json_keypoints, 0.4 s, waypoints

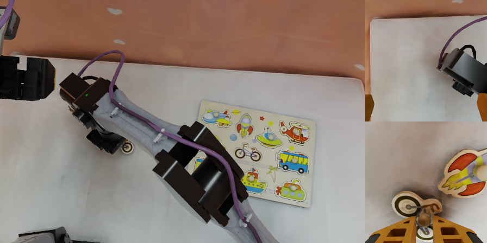R 274 152 26, 4 3 -100, 83 -56 2, 11. L 280 274 319, 47 0 -88, -2 -100 -1, 93. Camera 24 -26 813, 37 3 -93, 8 -100 0
{"right": {"points": [269.3, 148.7, 145.9, 261.3, 160.9, 25.8, 286.9, 143.5, 26.3]}, "left": {"points": [222.7, 273.6, 424.7, 278.8, 217.4, 318.5, 280.5, 330.4, 319.7]}}

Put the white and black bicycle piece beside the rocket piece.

{"right": {"points": [267.6, 151.7, 143.9, 263.7, 162.5, 24.1, 280.4, 151.5, 24.2]}, "left": {"points": [222.6, 273.5, 424.8, 278.7, 217.3, 318.6, 280.5, 330.3, 319.9]}}
